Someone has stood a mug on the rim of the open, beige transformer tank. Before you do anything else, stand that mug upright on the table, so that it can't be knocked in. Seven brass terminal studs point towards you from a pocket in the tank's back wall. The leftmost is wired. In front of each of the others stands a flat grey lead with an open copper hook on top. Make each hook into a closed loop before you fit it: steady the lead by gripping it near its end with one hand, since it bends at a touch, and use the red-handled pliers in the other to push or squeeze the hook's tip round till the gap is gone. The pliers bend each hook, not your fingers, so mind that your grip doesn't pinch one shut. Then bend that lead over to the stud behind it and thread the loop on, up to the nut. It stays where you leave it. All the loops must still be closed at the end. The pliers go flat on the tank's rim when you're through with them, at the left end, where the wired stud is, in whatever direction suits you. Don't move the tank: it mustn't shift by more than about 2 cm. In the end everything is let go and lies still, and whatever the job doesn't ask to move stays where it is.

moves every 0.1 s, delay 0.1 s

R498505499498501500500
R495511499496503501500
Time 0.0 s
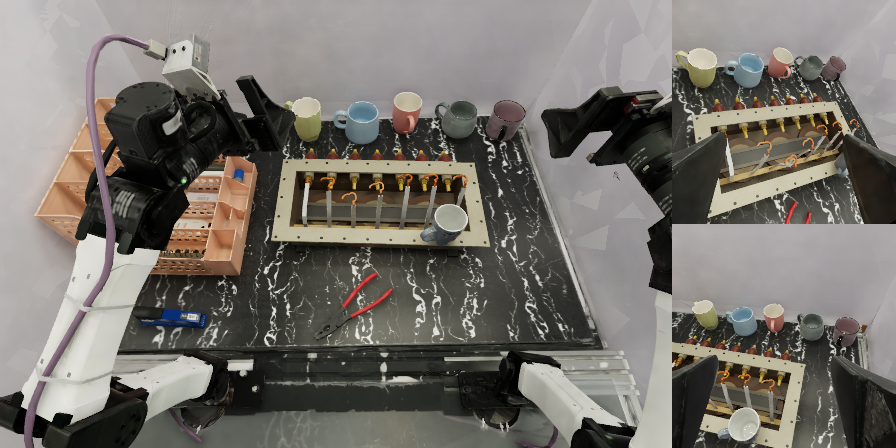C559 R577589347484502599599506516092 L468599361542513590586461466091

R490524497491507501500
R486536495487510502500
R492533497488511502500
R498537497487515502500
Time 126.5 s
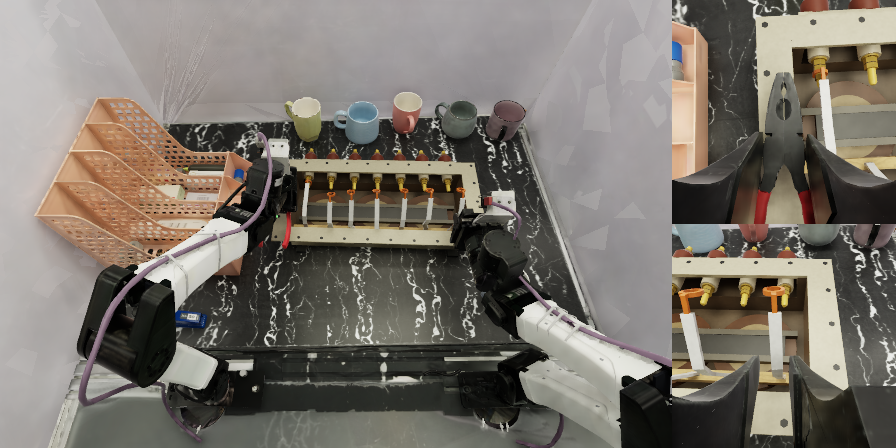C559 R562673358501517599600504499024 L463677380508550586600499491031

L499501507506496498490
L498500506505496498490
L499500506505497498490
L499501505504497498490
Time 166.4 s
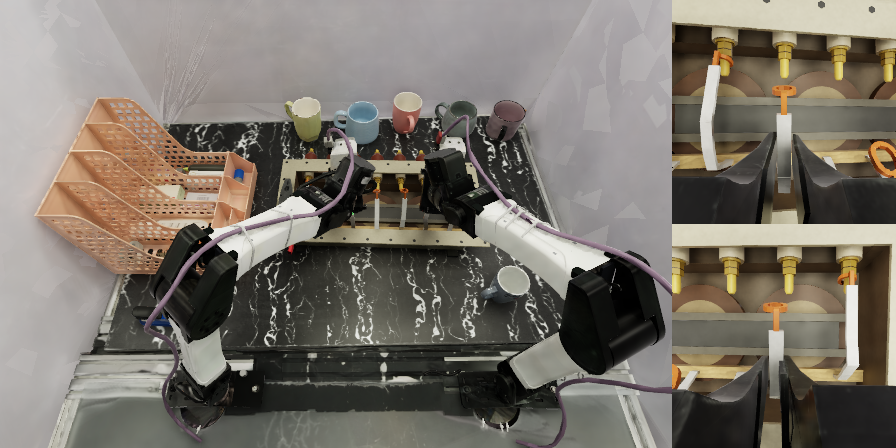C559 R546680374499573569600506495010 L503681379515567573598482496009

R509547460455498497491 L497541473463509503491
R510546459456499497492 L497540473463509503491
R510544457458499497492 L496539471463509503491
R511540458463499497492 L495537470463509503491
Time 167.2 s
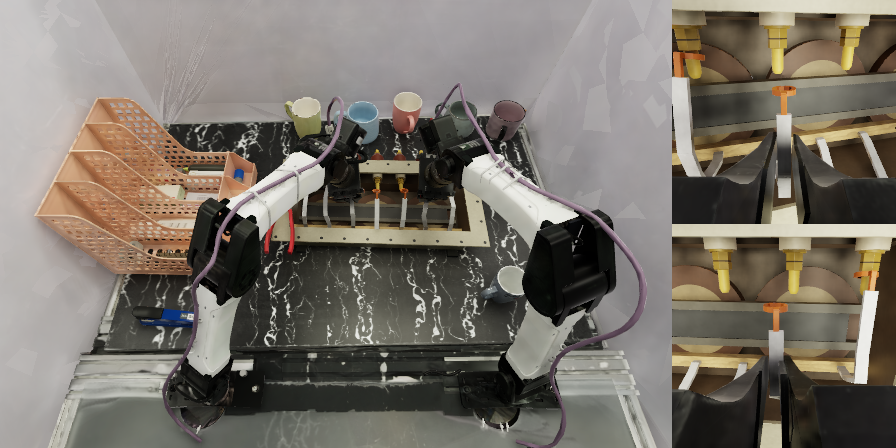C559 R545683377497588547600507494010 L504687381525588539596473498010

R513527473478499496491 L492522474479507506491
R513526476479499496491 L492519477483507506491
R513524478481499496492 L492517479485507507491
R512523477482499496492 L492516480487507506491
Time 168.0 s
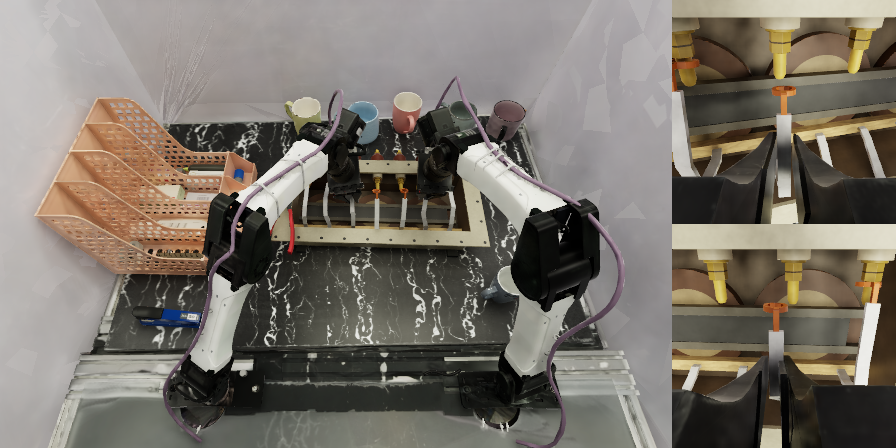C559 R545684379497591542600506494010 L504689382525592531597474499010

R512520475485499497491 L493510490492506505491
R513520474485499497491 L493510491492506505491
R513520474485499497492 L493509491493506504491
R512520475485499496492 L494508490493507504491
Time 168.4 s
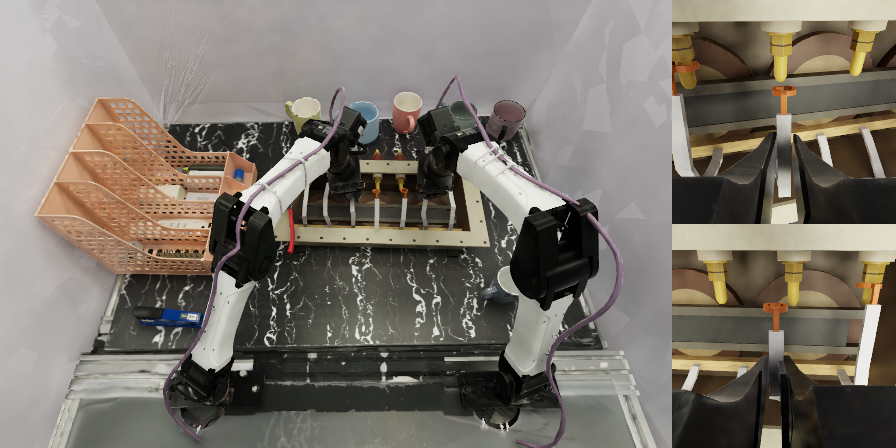C559 R545684379496591541600507494010 L504689382524593529597475500010

R512519475486499496491 L495508489494507504491
R511519475487499495491 L495508489494507504491
R511518474487499494491 L495508489495506503491
R511517475488499494491 L495508489495506503491
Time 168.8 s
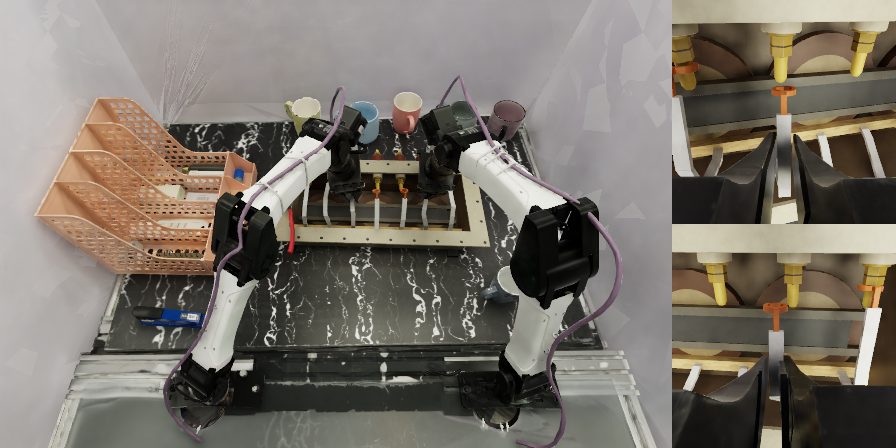C559 R545684380495591540599508494010 L504689382524593528597475499010

R510516476488499494491 L495508489495506503491
R510516476488499494491 L495508489495505504491
R510516476488499494491 L495508490495504504491
R510516476488499494491 L495508492496502504491
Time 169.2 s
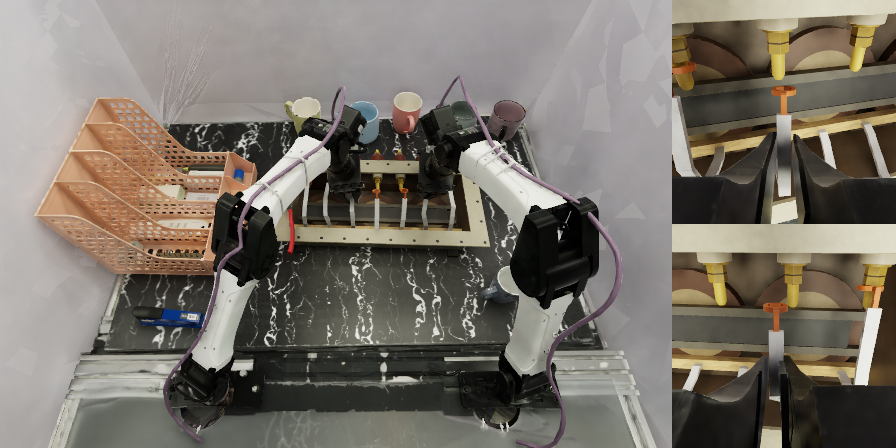C559 R545685380495591540599508494010 L504689381525593526597475495010

R510516476488499494491 L494508493496501503491
R510516476488499494491 L494508494496500503491
R510515476488499494491 L494507495497499503491
R511515476488499494491 L495507495497499503491
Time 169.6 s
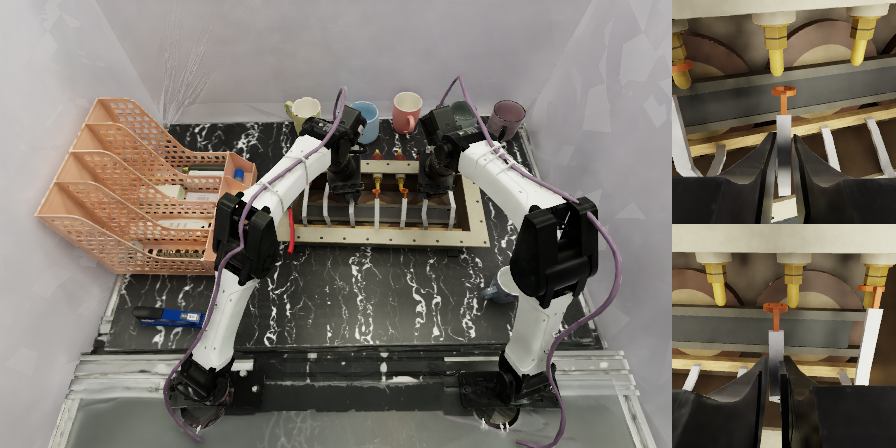C559 R545685380495592540599508494010 L504689380526594524597475494010

R510514476489499494491 L495506497498498503491
R510514476489499494491 L495505498499498503491
R510513476489499495491 L496504499
R510513476489499495491 L496504499
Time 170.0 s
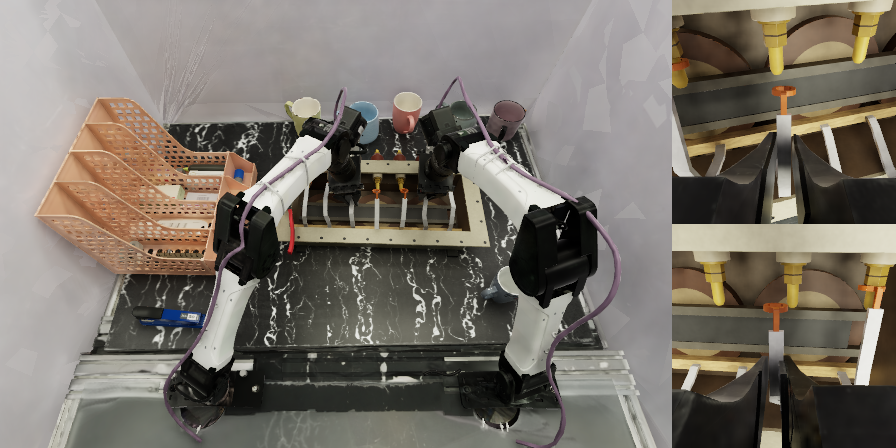C559 R546685379495592539600508494010 L504690380526594523597475494010

R510513477489499495491 L496503499
R509513479490500495491 L496503499
R509512481491500496491 L496502500
R508510483493500496491 L496501501
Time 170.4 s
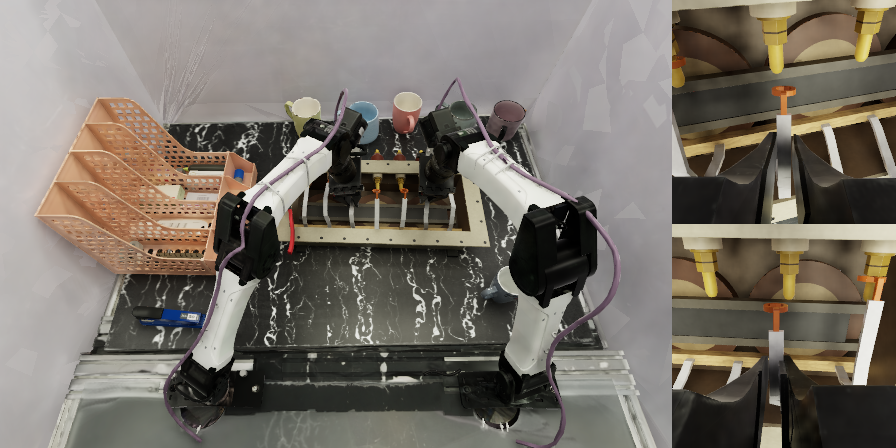C559 R546687377496594535600506495010 L505691379525594522597476493010

R506507487494500497491 L497500501
R504503493497501498491 L497499502
R502498500 L497499502
R500495505503501500491 L497498502
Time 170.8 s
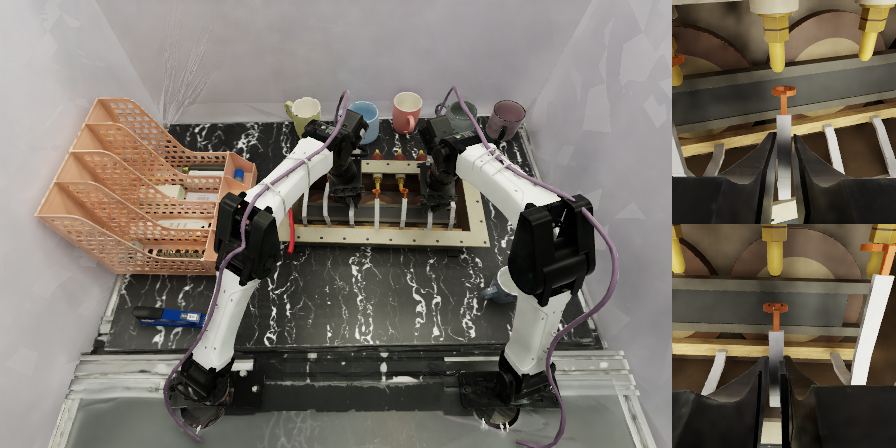C559 R548690372499596527600502495010 L504691379524594522597477494010

R499493507504501501491 L497498502
R498493508505501501491 L498498502
R498493508505501501491 L498498502
R498493508504501501491 L498498502
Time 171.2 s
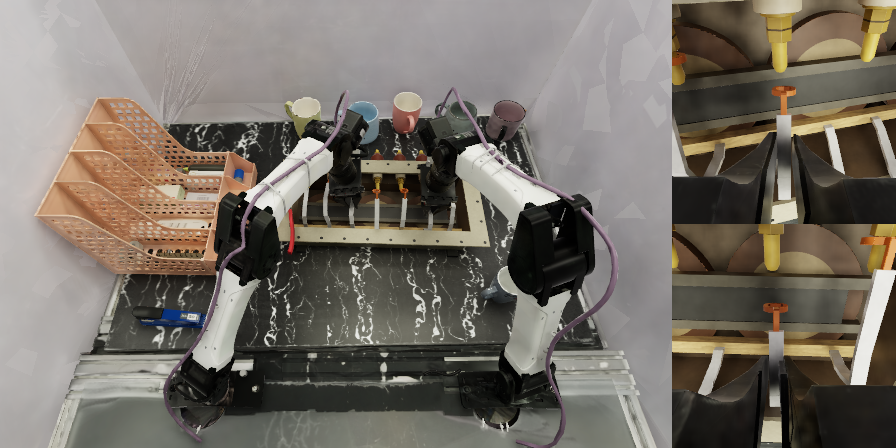C559 R548690372499597526600502495010 L504691379523595523597477495010

R499494506504501500491 L499498502
R499494506504501500491 L499498502
R499494507504501501491 L499498502
R498494507504501501491 L499497503502500500491
R498494509505501501491 L499496504505500500491
R497494510505500501491 L500496505507499499491
R497494511506500501491 L500494506508499499491
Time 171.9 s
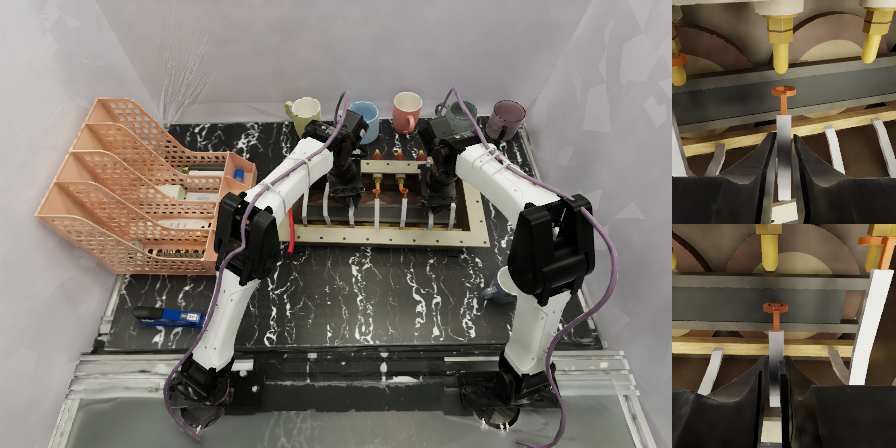C559 R548690372500596526600502495010 L504692380523594524597477495010

R496494513506500501491 L500489506510499499491
R496494514507500501491 L501485507511500500491
R495494515507499501491 L501483507512500500491
R495494515507499501491 L501481507511500500491
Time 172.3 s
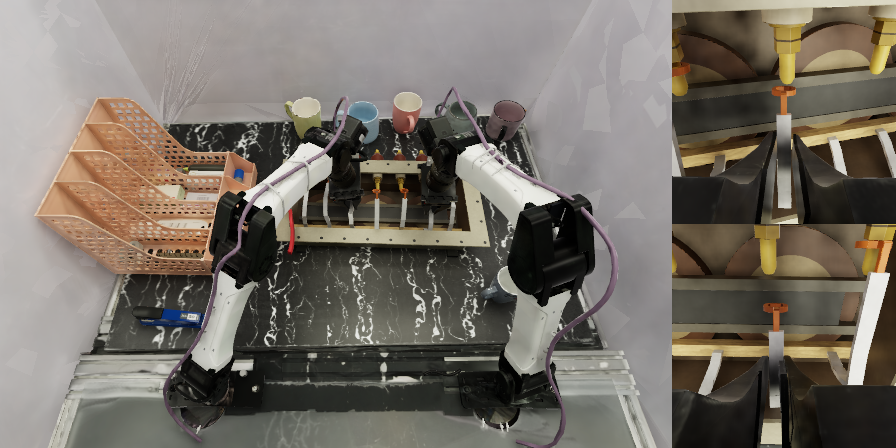C559 R549690372500596528600501494010 L504694380522593528597478496009

R494494516507499501491 L502480508511500499491
R494494515507499502491 L502480507509500498491
R493494515507499502491 L501481506508500498491
R493494514506499502491 L501481505507501498491
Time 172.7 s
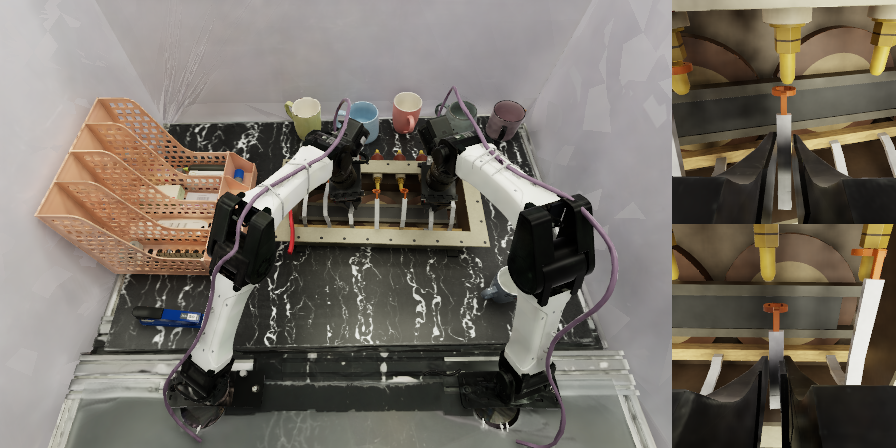C559 R549690373501596529600501494010 L504694380522593531598479496009

R493495513506499502491 L501481505507501498491
R493495512505499502491 L501480505507501498491
R493495512505498502491 L501481505506501498491
R493495511505498502491 L501482505506501498491
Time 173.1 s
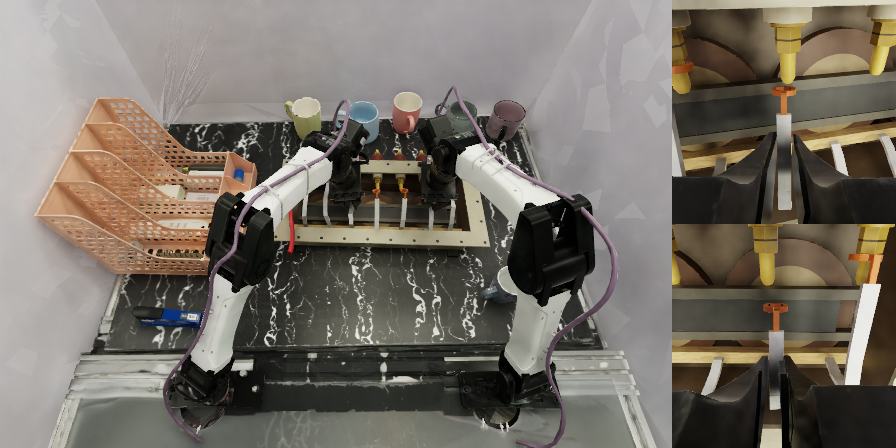C559 R549690374502595531600500494010 L504693380521592532598479496009

R493495510504498502491 L502484505505501498491
R493496508503498502491 L502487504504501498491
R493496506502498502491 L503490505503501498491
R494497505502499503491 L504494504502501498491
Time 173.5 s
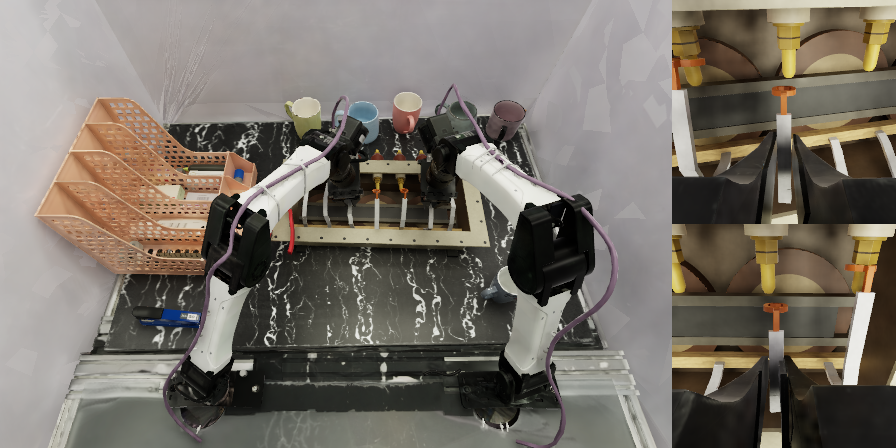C559 R549689376502594534600500495010 L503690381521591535598480495009

R495499503 L505496503501501497491
R495501501 L506496503501501497491
R495501500 L506496503
R495501500 L506496502
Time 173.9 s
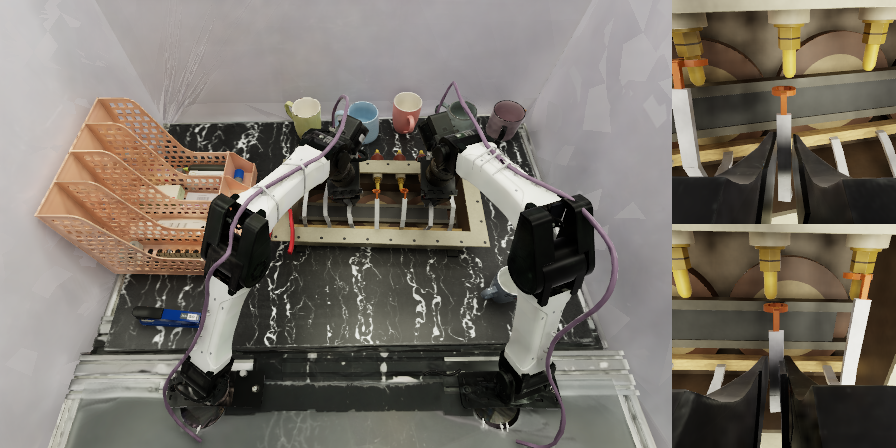C559 R549688377502594535600500495010 L503690381521591536598480494009

R497501499 L505496503
R497501499 L505496502
R497502498 L505497502
R497501498 L506498501
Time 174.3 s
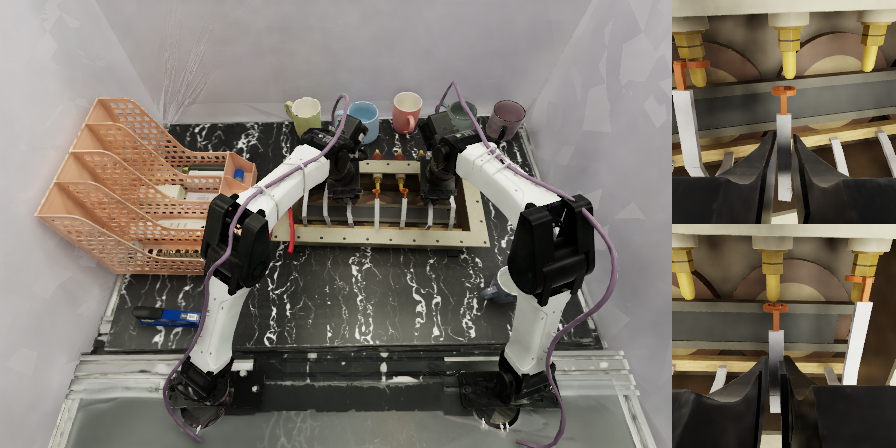C559 R548688377501594535600501495010 L503690381521591536598480494009

R498502498 L506498501
R500502498 L506498501
R500502498 L505499501
R500502498 L505499501
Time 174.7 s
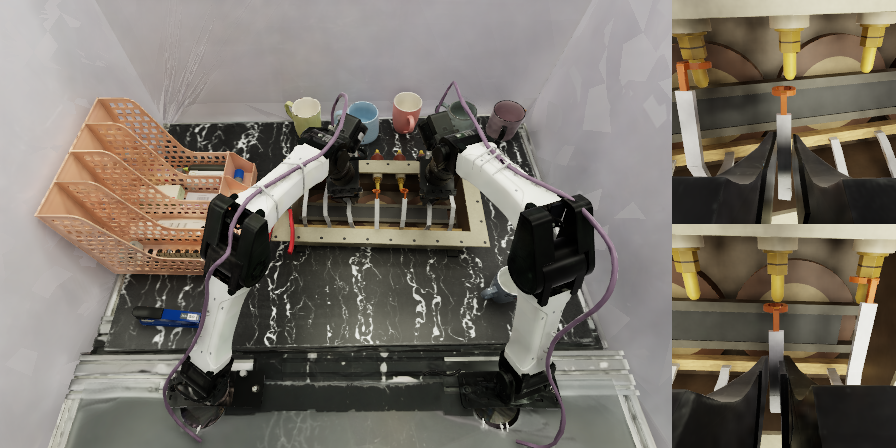C559 R548688377499594535600502495010 L502689382521591536598480494009

R500502497 L505500500
R501502498 L505500500
R502502498 L505500500
R502502498 L505500500
R502502498 L505501501
R502501498 L504502501
R503501498 L504504501500502499491
R504501498498501499492 L504506502
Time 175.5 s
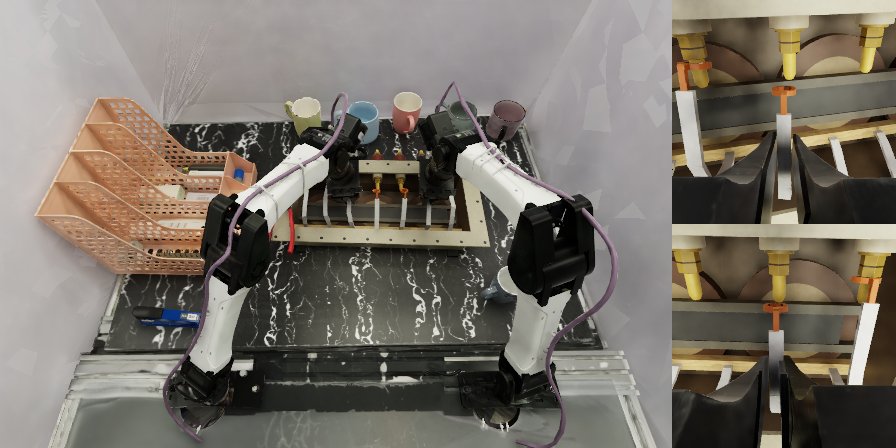C559 R548688377499594535600503495010 L503689382521591536598480494010

R504501498 L504508502
R505501498 L503510503499502499491
R505501499 L503510503
R505501500 L502509504500502499491
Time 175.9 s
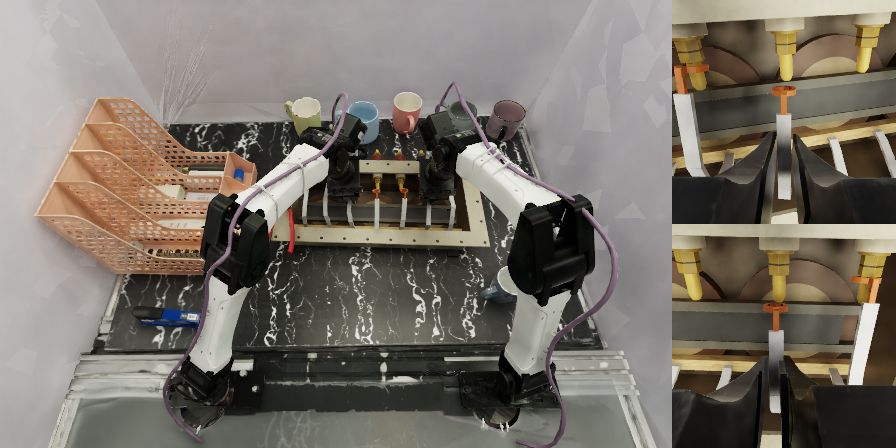C559 R548688377499594535600503495010 L503689382523590536597479492010

R505501501499501499492 L502508505501501500491
R506501503 L501507506502501500491
R506501505501501498492 L501505506
R506501506 L500504506503500500491
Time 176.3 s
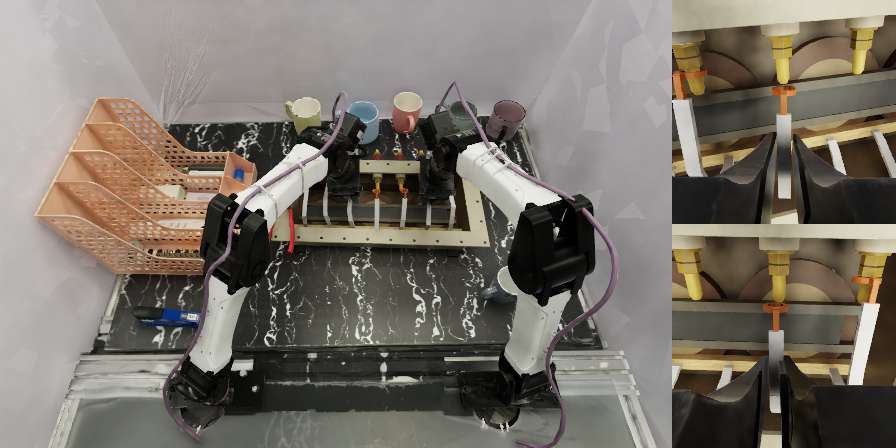C559 R548688377498594535600504495010 L503689383524590537597478491010

R506502508502501498492 L499503506503500500491
R505502509503501498492 L499502507504500500491
R505502510503501498492 L499501507504499501491
R505502511503501498492 L499499508505499500491
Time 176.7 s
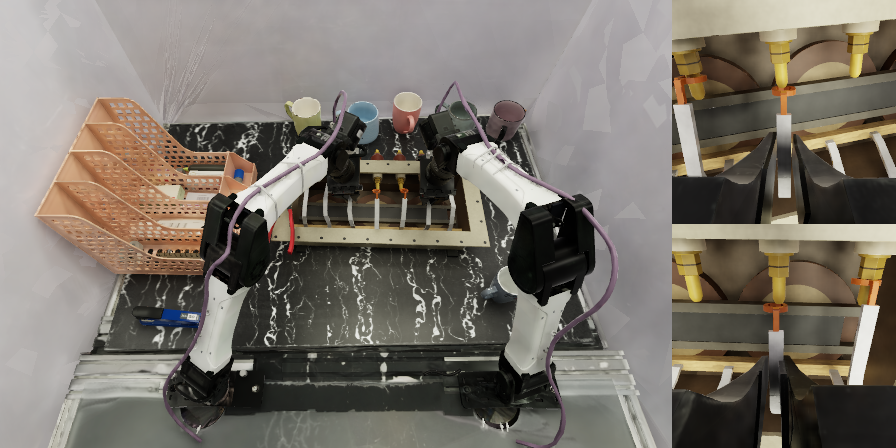C559 R548688378498593536600504495010 L503689383524589538597478490010

R504502512504501498492 L498499509505499500491
R504502512504500498492 L499500511506499500491
R503502513504500498492 L499501512506499500491
R502502514504500498492 L499502514506499500491
R501503516505500498492 L500503516506499500491
R500502517505500498492 L500504517506499500491
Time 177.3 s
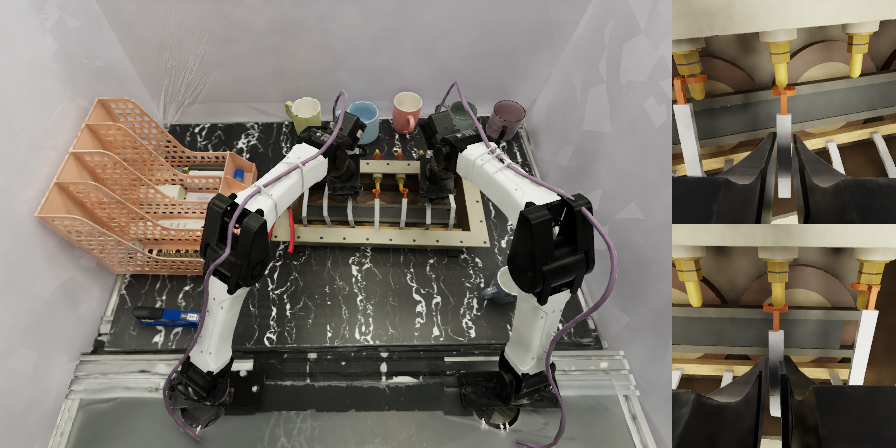C559 R548689379499593536600504494010 L503689383524589538597478490009

R500501517505500498492 L500505519506499500491
R499502519506499498491 L501506521507499500491
R499501518505499498491 L501507522507499500491
R499502517504499498491 L501508524507499500491
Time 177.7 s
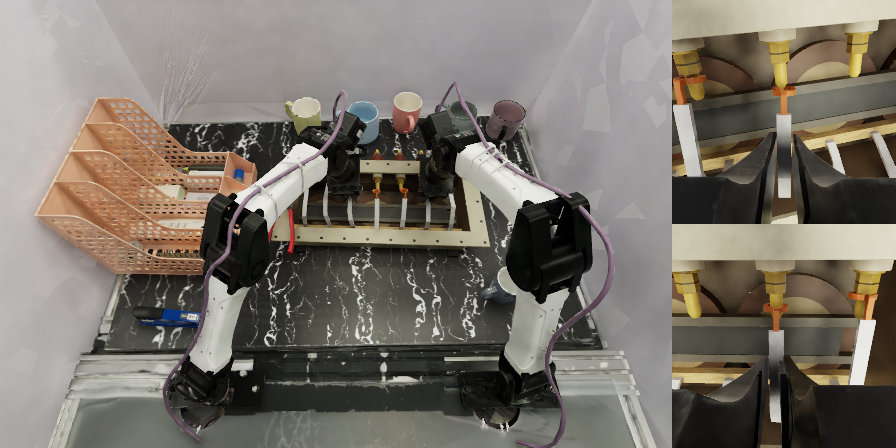C559 R548690381500592538600503493010 L504688383525589538597478490009

R500502516504499498491 L501509525507499500491
R499502515503498499492 L501509526507499500491
R499502512503498499492 L501509526507499500491
R499502511502498499492 L501509526507499501491
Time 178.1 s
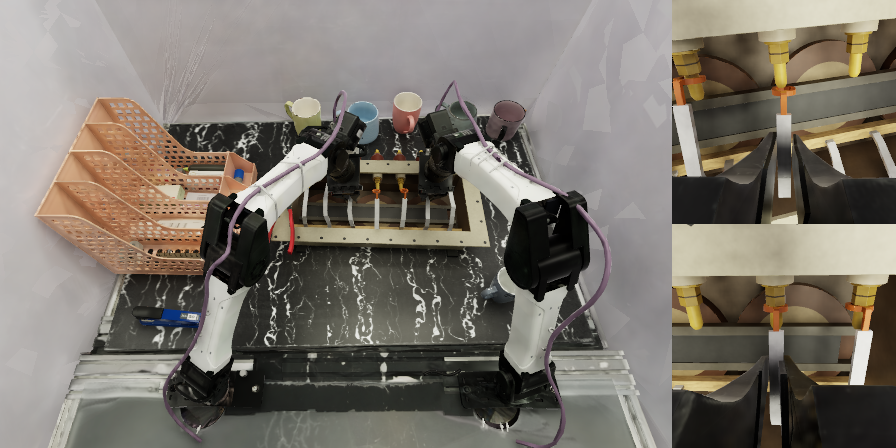C559 R548690382501592539600503492010 L504689383525589537597478490009

R499502510502498499492 L501509526507498501491
R499502510502498499492 L501508526507498500491
R499502510502498499492 L501508525508498500491
R499502510502498499492 L501508524508499500491
